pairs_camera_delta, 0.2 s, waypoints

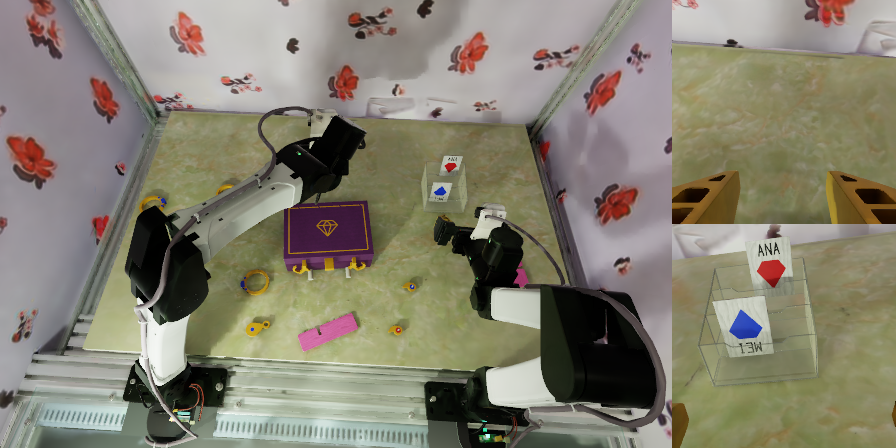R 309 -6 813, 2 -63 77, 99 9 5, 101. L -31 -163 764, -7 -43 90, 100 -5 5, 44. Camera 784, 1 -47 -88

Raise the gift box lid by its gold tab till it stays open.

R: position x=+0 y=+0 z=+0 | L: position x=+6 y=+29 z=-44 rotation rx=+0.7 ry=+0.6 rz=-0.1 grip=+1
